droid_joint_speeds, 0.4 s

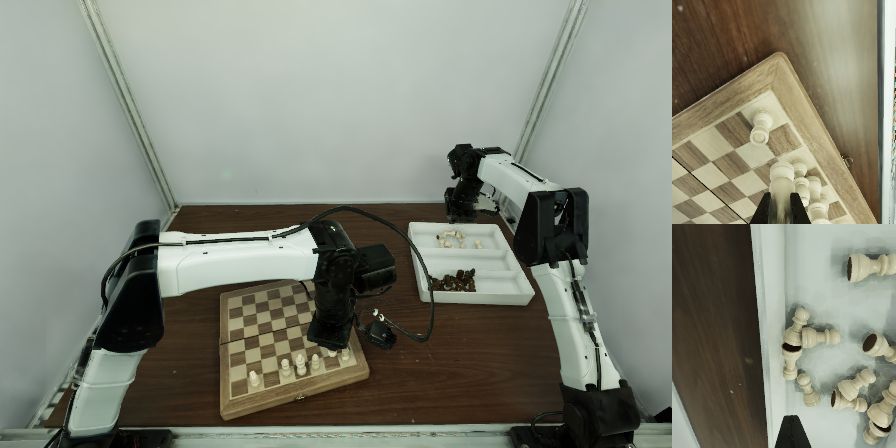R joints 8 144 138 -67 3 100, 550 -335 76, 29 -2 -96, -95 6 -29, 0. L joints -69 123 110 -77 0 36, 149 13 102, -1 1 -100, -97 26 1, 12. Camera -177 6 656, 78 0 -63, -1 -100 -1

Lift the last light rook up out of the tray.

[-0.02, 0.03, 0.01, 0.01, -0.01, -0.02, 1.00, 0.01, -0.03, -0.15, 0.14, 0.02, 0.01, 1.00]
